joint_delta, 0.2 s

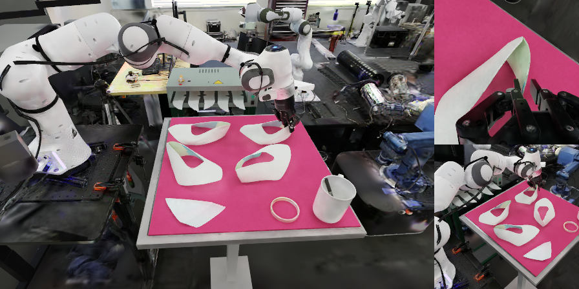R joints 24 73 -31 -51 34 135 143, 857 119 62, 32 0 -95, 51 -84 17, 22. Camera 531 -680 632, 2 78 -63, 100 -4 0

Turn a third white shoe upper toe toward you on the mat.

R506492498491499498502501
